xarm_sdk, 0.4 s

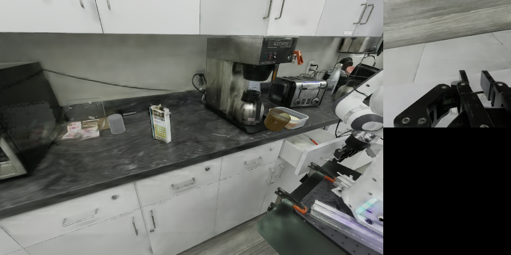R 359 163 65, 4 20 -98, -94 34 3, 24. Camera -636 45 619, 47 74 -48, 84 -54 -1
arm.set_servo_cartesian([359.3, 163.4, 64.6, 178.2, 11.8, -110.5])
arm.set_gripper_position(230)

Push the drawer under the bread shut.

arm.set_servo_cartesian([370.0, 241.4, 60.9, 176.9, 16.9, -110.8])
arm.set_gripper_position(227)
